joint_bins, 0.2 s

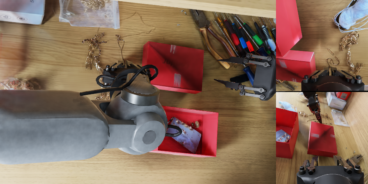R joints 102 -51 -146 102 -10 8 -67, 377 -185 57, 28 68 -68, 94 -7 32, 42. L joints 19 -57 66 -107 86 4 67, 392 18 10, 55 -13 -83, 5 99 -13, 7. Camera 136 210 859, 21 -25 -94, 1 -97 26

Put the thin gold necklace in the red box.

128 128 128 128 128 128 128 123 128 128 128 128 128 128 128 0
